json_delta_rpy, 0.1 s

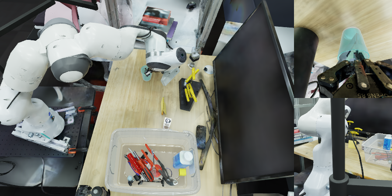R 522 326 90, -44 38 -81, -66 -75 1, 6. Camera 530 -382 977, -1 50 -86, 100 1 0

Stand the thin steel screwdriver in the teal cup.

{"arm": {"position": {"x": 0.2, "y": -0.2, "z": 0.7}, "grip": 0.00}}
